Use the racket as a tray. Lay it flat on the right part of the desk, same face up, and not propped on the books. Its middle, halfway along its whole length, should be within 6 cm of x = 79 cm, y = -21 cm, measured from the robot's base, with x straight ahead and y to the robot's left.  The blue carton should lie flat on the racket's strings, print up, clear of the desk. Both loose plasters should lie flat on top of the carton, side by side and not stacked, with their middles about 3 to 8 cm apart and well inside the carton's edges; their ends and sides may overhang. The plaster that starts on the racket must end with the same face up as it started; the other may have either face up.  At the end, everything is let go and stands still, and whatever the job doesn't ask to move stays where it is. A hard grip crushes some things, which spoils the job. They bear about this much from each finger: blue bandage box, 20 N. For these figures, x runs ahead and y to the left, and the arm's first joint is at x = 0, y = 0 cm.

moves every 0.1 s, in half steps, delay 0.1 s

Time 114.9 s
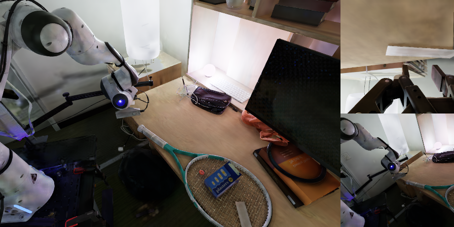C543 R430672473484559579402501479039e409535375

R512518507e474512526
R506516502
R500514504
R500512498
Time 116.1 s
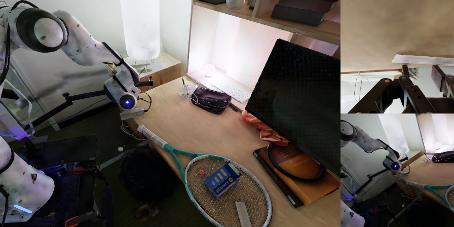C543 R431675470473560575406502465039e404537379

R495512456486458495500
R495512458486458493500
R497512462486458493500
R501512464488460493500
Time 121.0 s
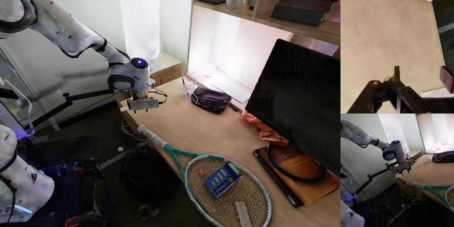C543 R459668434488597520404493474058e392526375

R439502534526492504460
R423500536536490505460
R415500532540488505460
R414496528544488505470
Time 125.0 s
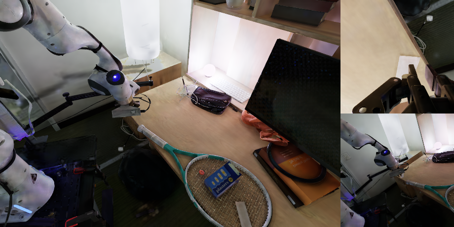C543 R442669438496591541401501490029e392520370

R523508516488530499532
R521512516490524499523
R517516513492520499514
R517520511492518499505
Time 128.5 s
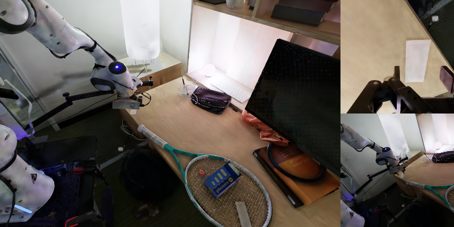C543 R445671448499594534400499501062e388526377

R505532510
R503530508
R502526504
R502526502
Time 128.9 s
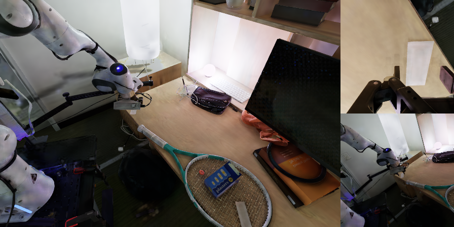C543 R445674449499594533400499500062e388528378

R502522502502496498484
R504518502502496496484
R504516504502498496488
R504516504
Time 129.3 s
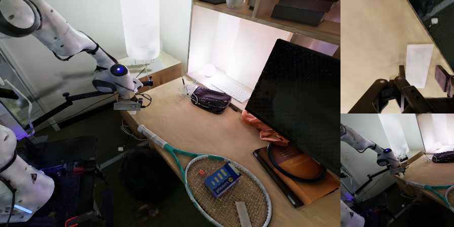C543 R445675448499594533400499499045e389529379

R504514504
R506514504
R506510502
R506506500
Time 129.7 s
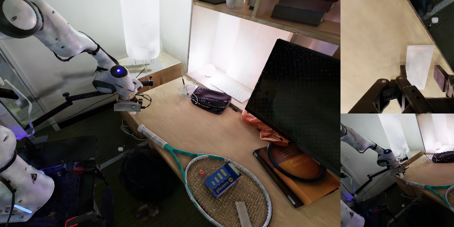C543 R445676449499594534400500499046e389530379

hold
hold
hold
R500500498500500500460
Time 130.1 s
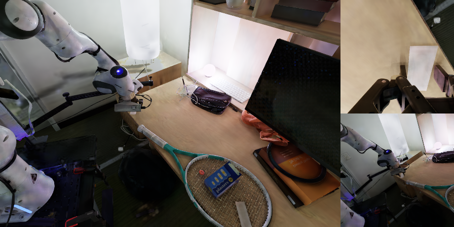C543 R445676449500594534400501499046e389530380

R498500500500500500460
R498500498500500500460
R496498496498500502466
R496496496498500502466
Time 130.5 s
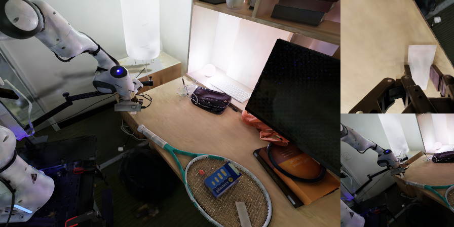C543 R445676449501594534400501499034e389530380

R496496496498500502466
R496496496
R496496496
R496496496
R496496496
R497480490
R497464484
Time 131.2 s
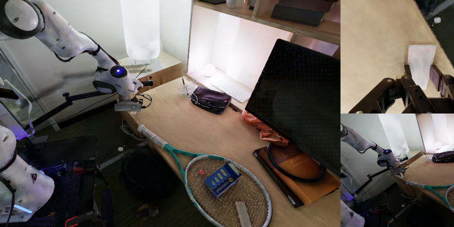C543 R446676449501594534400501498034e389529379

R500444470
R501428456
R506426442
R509428430
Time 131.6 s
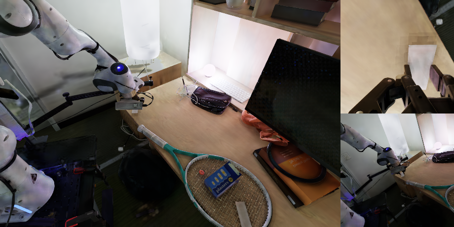C543 R449670445502594533400503498034e389526376

R507442434e507442436
R500454446e508454444
R495466460
R492472469
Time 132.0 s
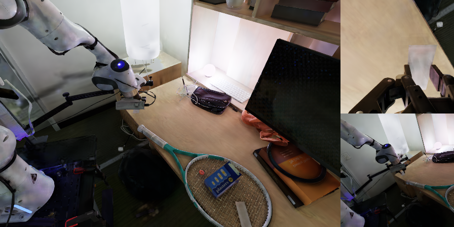C543 R453663437502594533400503499034e390520370

R492478477
R491480481
R493480481
R497478482
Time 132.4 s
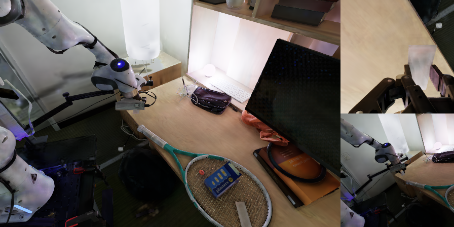C543 R454662435502594533400502499034e390518367

R497478482
R495482486
R493484489
R490486493
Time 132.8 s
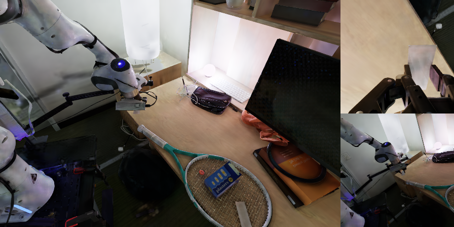C543 R454661433502594533400502499034e391517366

R490488493
R490488495
R490488495
R492488495
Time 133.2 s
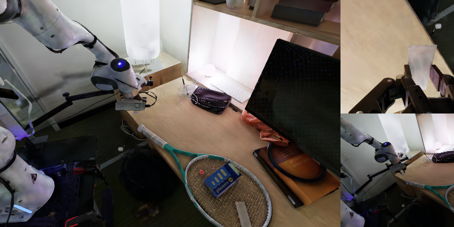C543 R454660433501594533400501499034e391516365

R496490496
R498494498
hold
hold
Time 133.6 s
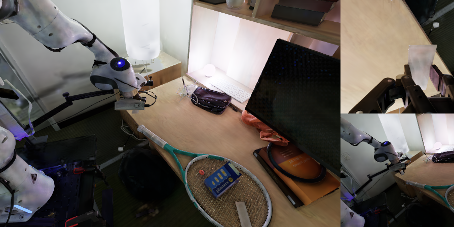C543 R453659433500594534400500499034e391515364

R500504500
R500504502
R500504502
R502504502
R502504502
R502504502
R502504502
R502504502
R517496485
R534488470
R554480450500496498490
R565472437502494500490
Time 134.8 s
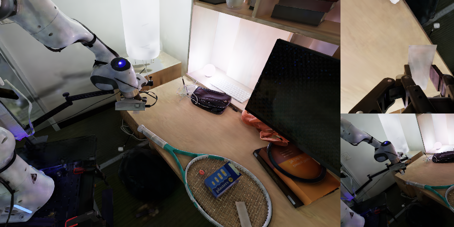C543 R457658430500595533400501499034e392515363

R567466433502490500490
R567466431504488500490
R565468433504484500490
R561474434504484500490
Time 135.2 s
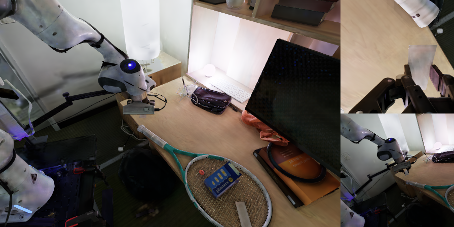C543 R468656419499595532400500497034e395514359

R563480437504482500490
R567484439504482498490
R569486441504482498490
R573490441504482498490e542506479
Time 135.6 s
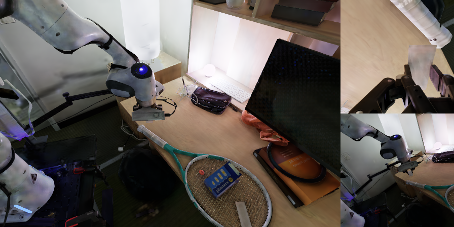C543 R477654408497595532400499492034e400513356

R577492442504482498490e543510483
R577496442502482498490
R578500444502480498490
R578502444502480496490
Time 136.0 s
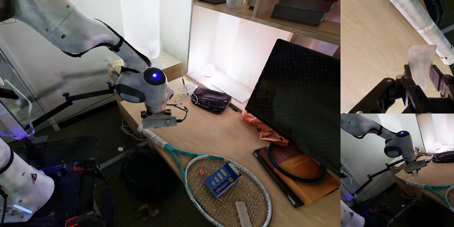C543 R486652398494594533401499486034e405514353

R580504444502480496490
R583504442502480496490
R583504440500480498490
R583504442500480498490
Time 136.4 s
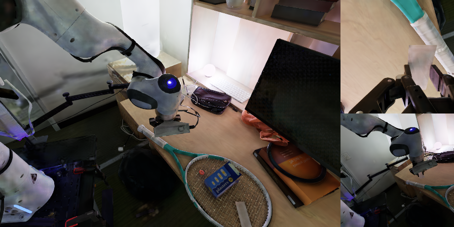C543 R497652388492594533402499479034e411517352

R585504442500478498490
R585504442502478496490e559536490
R585506442502478496490e559538486
R585506442502480498490
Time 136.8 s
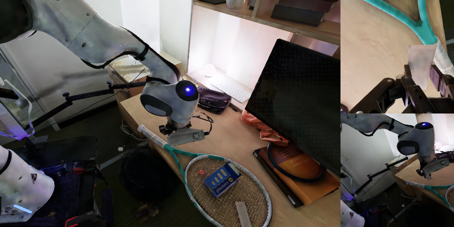C543 R507652378490594532404499472034e418521350

R584506444502480498490
R582506446502480498490
R584506448502478498490
R584508448502478498490
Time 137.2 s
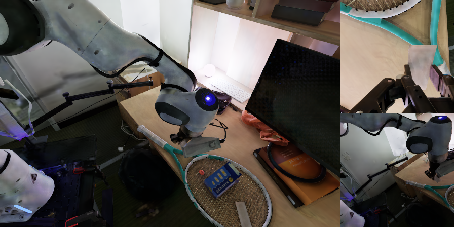C543 R517652367488594531406499466034e425525347

R584508448502478496490
R584508446502478496490
R584508446504478498490
R584508446504478498490
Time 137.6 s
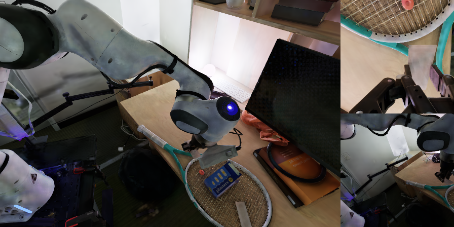C543 R528652357486594530408499460034e433532344

R586510446504480498490
R588510446504480498490
R586510450504480498490e564580449
R586512450502478498490e562588443
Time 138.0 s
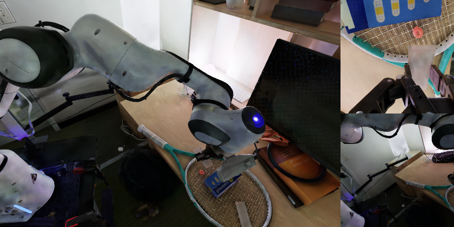C543 R538652346484594529411498455034e440540339

R588512448504478496490
R586510450504480496490
R567510469504484496490
R558520478504484498490
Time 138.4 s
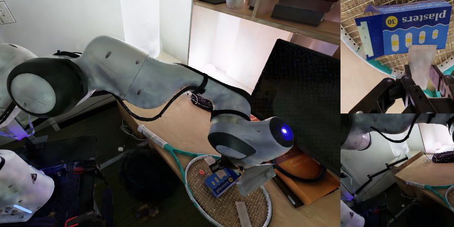C543 R548652336483594528413498451034e447550331

R549526488504484498490
R547528489504484498490
R541526491504486496490
R532528498504488496490
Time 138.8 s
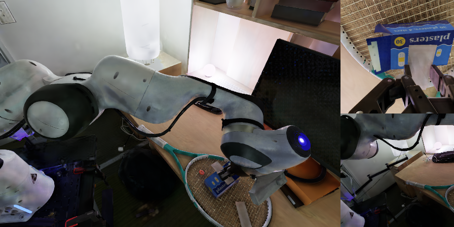C543 R553654332481594527415498448034e451559326

R524528506504488496490
R517528511504490498490
R513526515504490498490
R511526515506490498490
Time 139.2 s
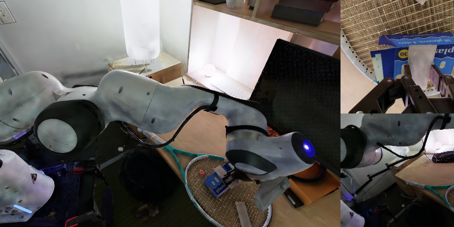C543 R556658331481594527416498447034e453566324

R509520515506492498490
R507518515506492498490
R505516514506494498490
R505512516506494498490
